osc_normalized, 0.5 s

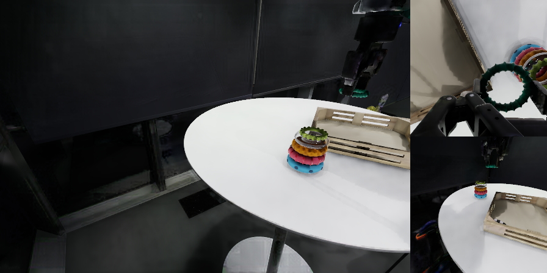R 527 -21 210, 2 3 -100, -2 100 2, 63. Camera 284 561 360, 77 -43 -47, -51 -86 -4

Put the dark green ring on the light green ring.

[0.094, 0.349, -0.025, 0.005, 0.003, 0.003, 0.49]
